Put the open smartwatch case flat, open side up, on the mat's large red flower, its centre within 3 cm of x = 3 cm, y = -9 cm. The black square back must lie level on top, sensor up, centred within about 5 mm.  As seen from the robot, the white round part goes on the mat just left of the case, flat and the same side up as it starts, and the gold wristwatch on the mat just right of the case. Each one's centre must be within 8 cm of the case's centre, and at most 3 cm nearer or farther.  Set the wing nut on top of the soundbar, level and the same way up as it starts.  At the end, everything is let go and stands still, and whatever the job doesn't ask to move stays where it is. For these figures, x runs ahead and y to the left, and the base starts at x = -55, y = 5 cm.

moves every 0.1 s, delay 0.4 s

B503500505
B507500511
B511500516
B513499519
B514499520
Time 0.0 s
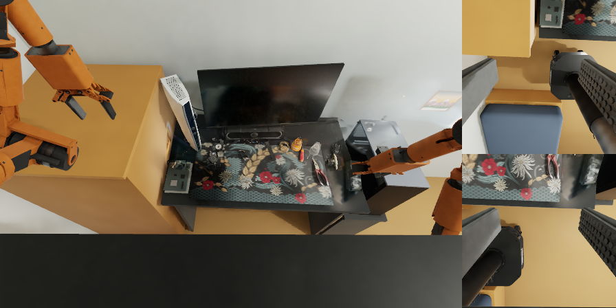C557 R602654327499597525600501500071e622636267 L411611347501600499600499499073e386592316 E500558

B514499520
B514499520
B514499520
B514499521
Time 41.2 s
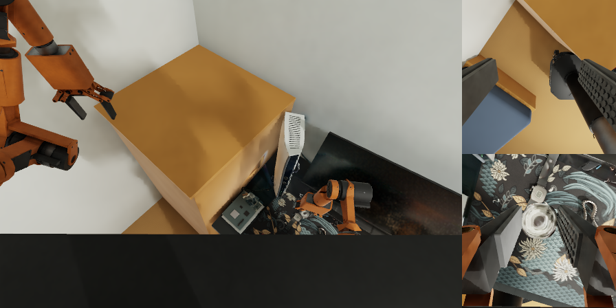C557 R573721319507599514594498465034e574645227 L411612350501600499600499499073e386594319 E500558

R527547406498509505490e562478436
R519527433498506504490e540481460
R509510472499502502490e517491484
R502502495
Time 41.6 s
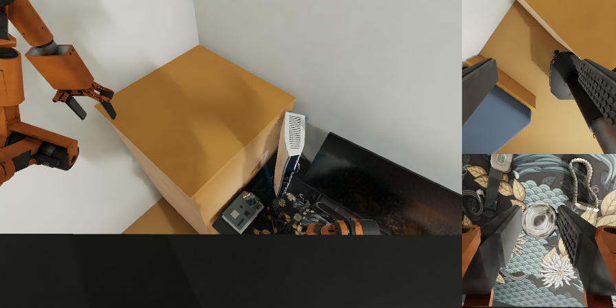C557 R583745291506598517588503452034e592644207 L411612350501600499600499499073e386594319 E500558

hold
hold
hold
R500504500
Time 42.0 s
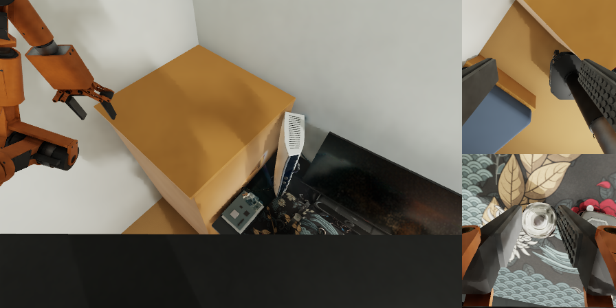C557 R589753273503599514585505448034e605639193 L411612350501600499600499499073e386594319 E500558

R499509501
R499511500
R500511500
R500508500
R500505501
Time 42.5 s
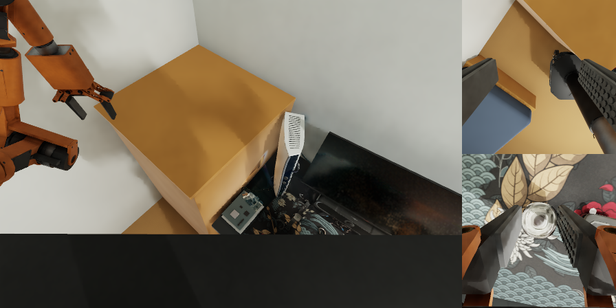C557 R588754274503599515585505448034e605639194 L411612350501600499600499499073e386594319 E500558

R499503500500500500514
R500501500500500500510
R500500500500500500508
hold
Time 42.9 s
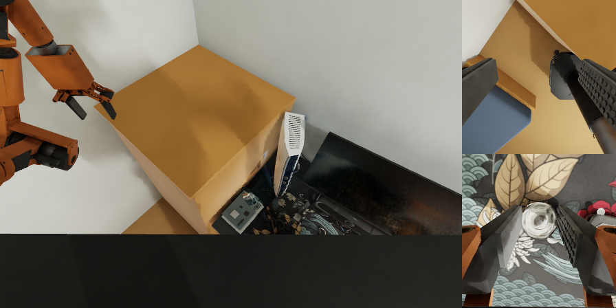C557 R588758274503599515585505448034e604640195 L411612350501600499600499499073e386594319 E500558

hold
hold
R500493500
R500486500
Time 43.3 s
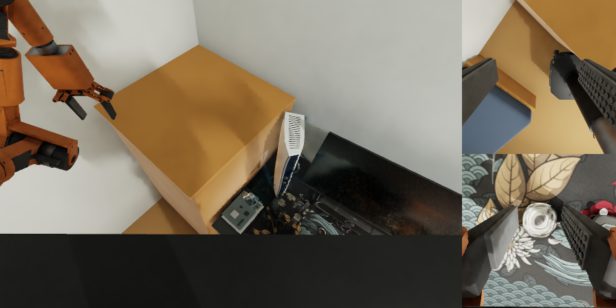C557 R588758274503599515585505448042e604640195 L411612350501600499600499499073e386594319 E500558

R501473514502507496490
R502463528504515493491
R498459534503510496493
R499459533501503499500
R501458534
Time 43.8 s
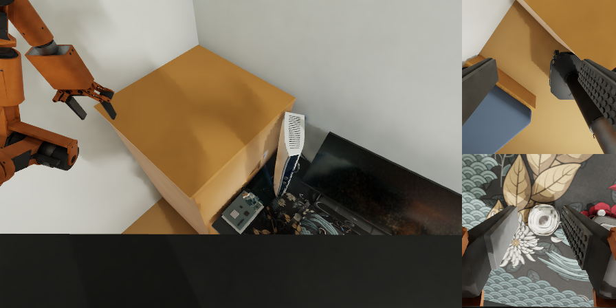C557 R589752275506599515583503444040e602640196 L411612350501600499600499499073e386594319 E500558

R501459534
R500476520
R500494506
hold
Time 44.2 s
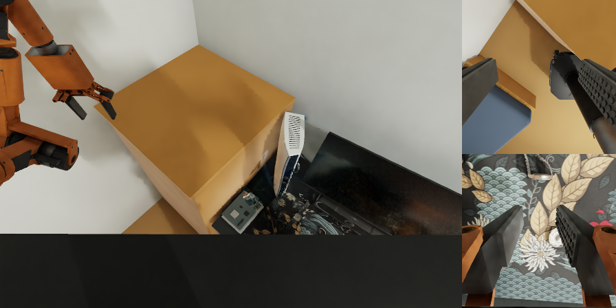C557 R589734290512598517577502437032e596642200 L411612350501600499600499499073e386594319 E500558

hold
hold
hold
R501502504500501499500e498501504
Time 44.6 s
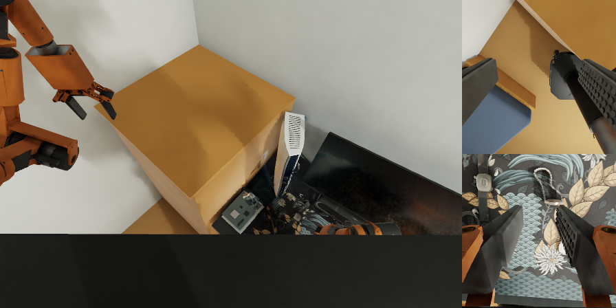C557 R589728296512598518577503436032e595644206 L411612350501600499600499499073e386594319 E500558

R504509514501503499500e495504514
R507517527501506498500e492507526
R509524539501509497500e488509539
R508526549502510496500e485509548
R506526553503510496500e484506553
R502523556503509496500e483503557
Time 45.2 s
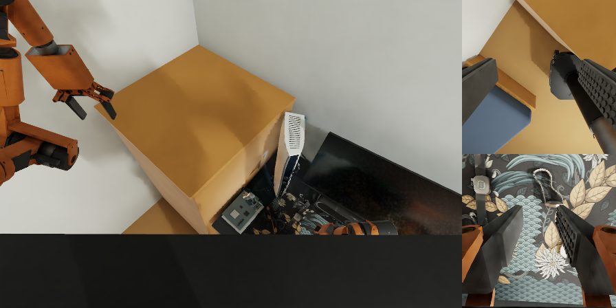C557 R591732300514597517574501433032e593645212 L411612350501600499600499499073e386594319 E500558

R498520556502507496500e482499559
R493514554503506497500e483495556
R490510548503504498500e484492550
R489506540502502498500e487491542
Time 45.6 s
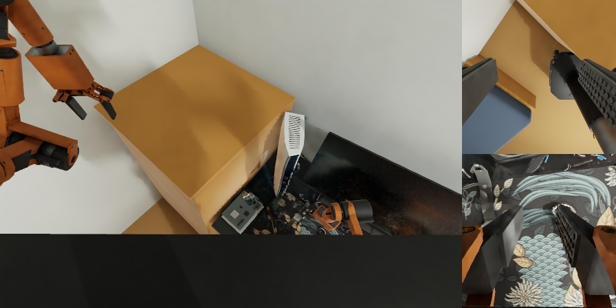C557 R594744321523596517563499422032e587648232 L411612350501600499600499499073e386594319 E500558

R490503531e490492532
R494501519501500499500e494495519
R497500507e498498506
R500499502
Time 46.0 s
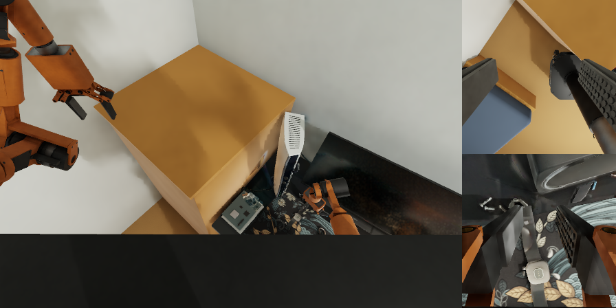C557 R590749342528594519558499418032e581646252 L411612350501600499600499499073e386594319 E500558

hold
hold
hold
R502502500
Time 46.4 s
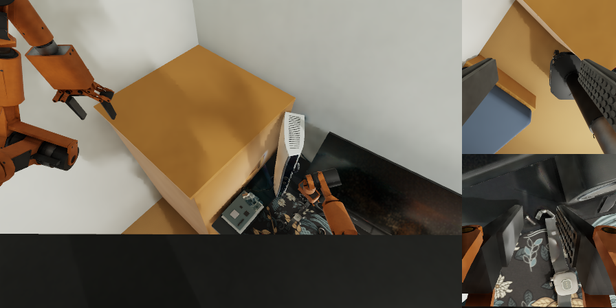C557 R589749346528594520558500418032e580644258 L411612350501600499600499499073e386594319 E500558

R503504501
R504505501
R503504501
R503503502
R503503502
R503503501
R502502501
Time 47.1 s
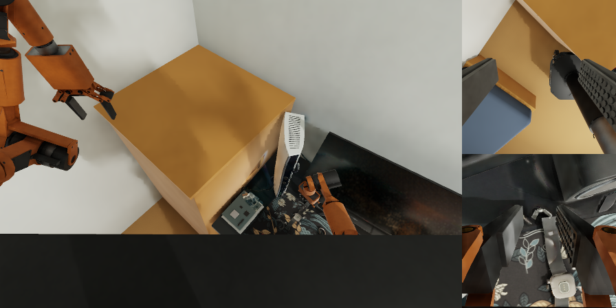C557 R590751346528594520558499419032e580644259 L411612350501600499600499499073e386594319 E500558

R502502501
R502502501
R502502501
R501502501
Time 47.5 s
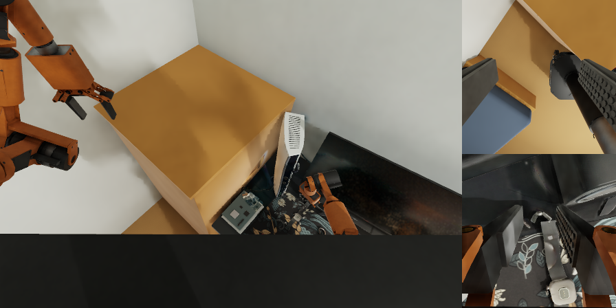C557 R591752346528594520558499419032e581644260 L411612350501600499600499499073e386594319 E500558

R501502501
R502502500
R502502500
R502502501
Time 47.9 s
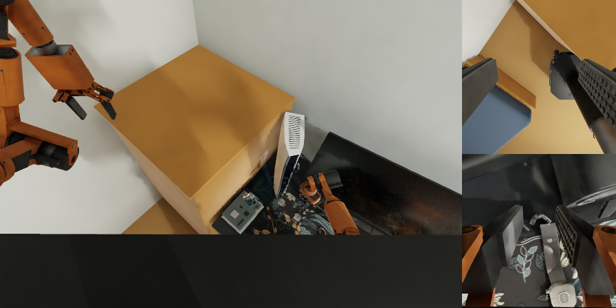C557 R592753346528594520558499419032e581644260 L411612350501600499600499499073e386594319 E500558

R502501501
R501501501
R501502501
R502502501
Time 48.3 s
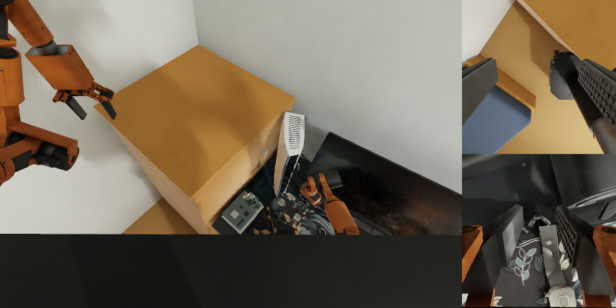C557 R593754346528594520558499419032e582644261 L411612350501600499600499499073e386594319 E500558

hold
hold
hold
hold
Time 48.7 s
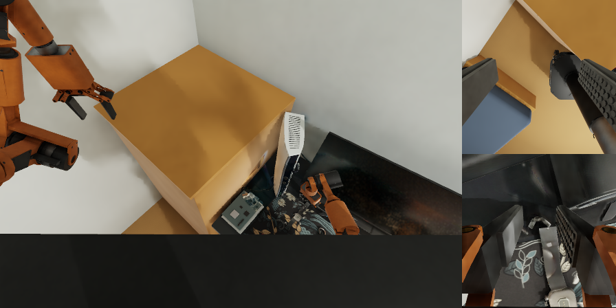C557 R593754347528594520558500419032e582644261 L411612350501600499600499499073e386594319 E500558

hold
R501501501
R501502501
R501502502
R501502502
R501502502
hold
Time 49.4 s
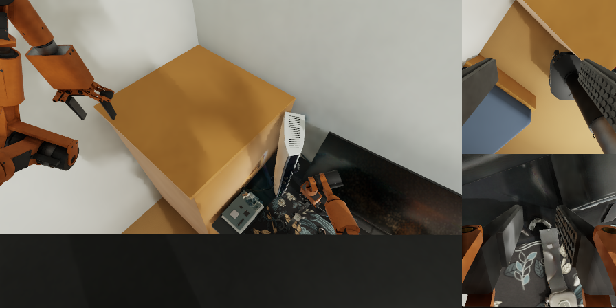C557 R593755347528594520558500418032e582643262 L411612350501600499600499499073e386594319 E500558

R501501501
R501502500
R501503500
R501503500
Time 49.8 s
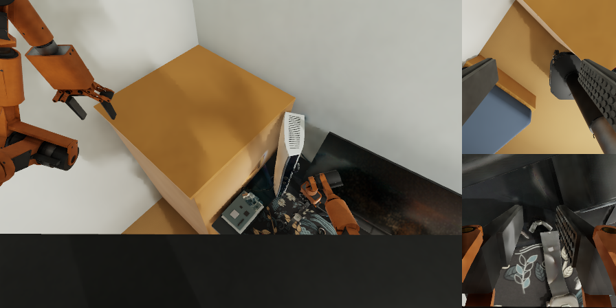C557 R594756348528594520558500418032e583643263 L411612350501600499600499499073e386594319 E500558

R500502500
R500502500
R501503501
R501502501
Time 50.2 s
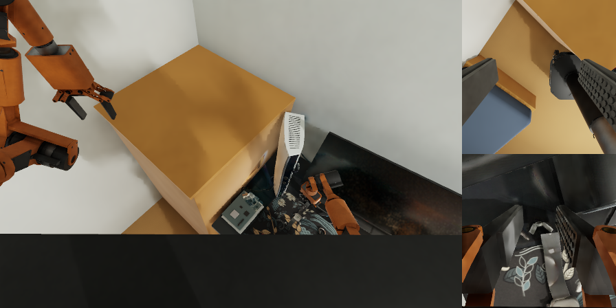C557 R594756348528594520558500418032e583643263 L411612350501600499600499499073e386594319 E500558

R501502500
R500503499
R500503500
R500503500
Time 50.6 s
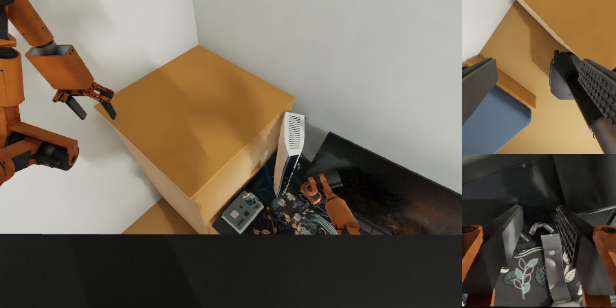C557 R594757348528594520558500418032e583643264 L411612350501600499600499499073e386594319 E500558

R500502500
R500502500
R500502501
R500502500
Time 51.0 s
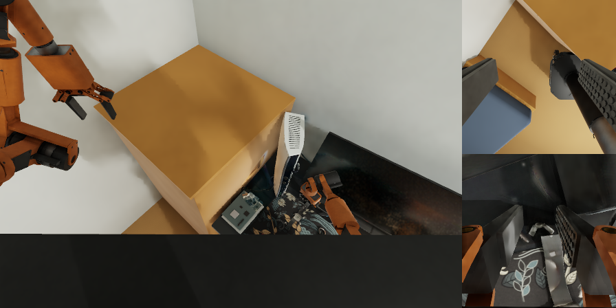C557 R594758348528594520558500418032e583642265 L411612350501600499600499499073e386594319 E500558

R500502500
R500502500
R500500500
R500500500
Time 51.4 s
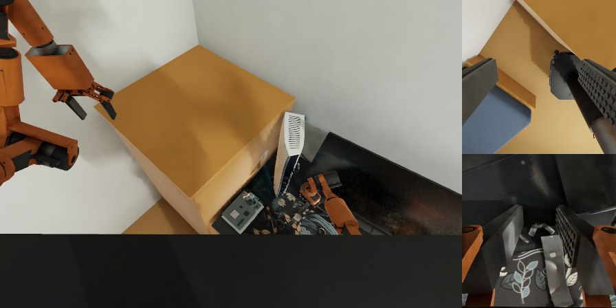C557 R594759348528594520558500418032e583642265 L411612350501600499600499499073e386594319 E500558

hold
hold
R499500499499500501500
R498500499498500502500
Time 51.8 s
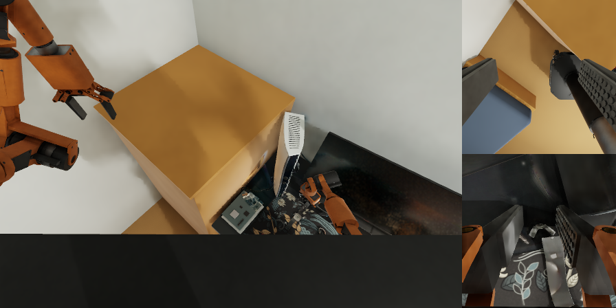C557 R594759348528594520558500418032e583642266 L411612350501600499600499499073e386594319 E500558

R499501498
R498501497498500502500
R499500498
R499500499499500502500
R498501498499500503500
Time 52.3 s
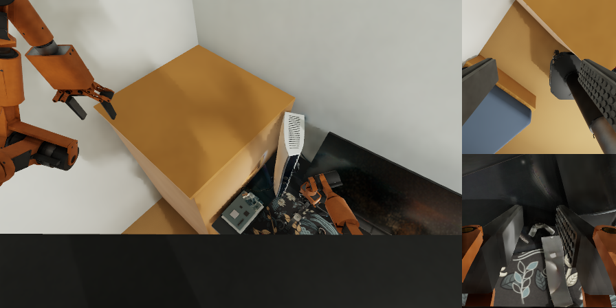C557 R594759348526595518558500419032e583642266 L411612350501600499600499499073e386594319 E500558

R498501498
R498500498498500502500
R498500499
hold
